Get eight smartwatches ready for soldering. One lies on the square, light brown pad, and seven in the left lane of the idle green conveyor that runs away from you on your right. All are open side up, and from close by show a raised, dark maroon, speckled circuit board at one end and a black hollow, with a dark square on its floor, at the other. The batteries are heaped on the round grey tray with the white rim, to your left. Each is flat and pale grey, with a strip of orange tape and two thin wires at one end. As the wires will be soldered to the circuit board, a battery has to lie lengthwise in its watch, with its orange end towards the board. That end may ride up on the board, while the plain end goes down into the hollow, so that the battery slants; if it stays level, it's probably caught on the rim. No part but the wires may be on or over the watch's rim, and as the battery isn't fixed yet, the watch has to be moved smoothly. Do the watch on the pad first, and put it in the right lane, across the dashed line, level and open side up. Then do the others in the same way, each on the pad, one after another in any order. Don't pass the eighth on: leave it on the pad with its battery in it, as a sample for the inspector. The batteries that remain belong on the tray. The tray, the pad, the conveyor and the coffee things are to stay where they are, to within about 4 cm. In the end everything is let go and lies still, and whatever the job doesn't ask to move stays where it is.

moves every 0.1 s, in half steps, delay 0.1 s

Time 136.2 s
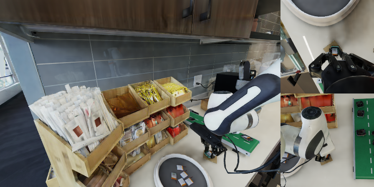C519 R582629366500600500471500596036e605487279

R500438500
R505414513500496500490
R509398527498492501490
R521410563499480503490
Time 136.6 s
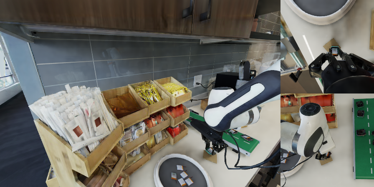C519 R584623367502600501471499596036e605488275

R535430594497472503490
R553460627495466504490
R566486648491464504490
R568504665487464505490
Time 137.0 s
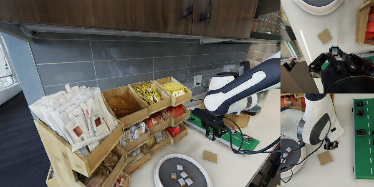C519 R590612380504600506459496591036e606488276

R565514672486464508490
R562518678487468510490
R563518679486470508490
R564516677488474507490
